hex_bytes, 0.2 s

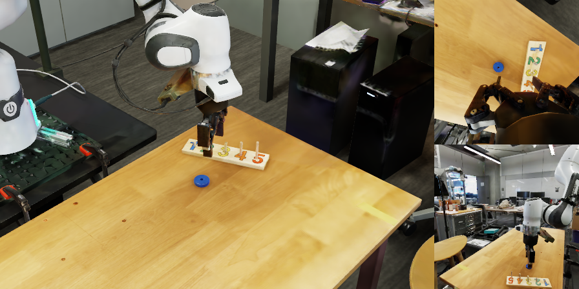R -9 822 1137, 2 100 -1, 30 0 96, 81. Camera 898, 0 58 81, 100 0 0

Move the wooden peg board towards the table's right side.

7E293A8107FC7FE809000
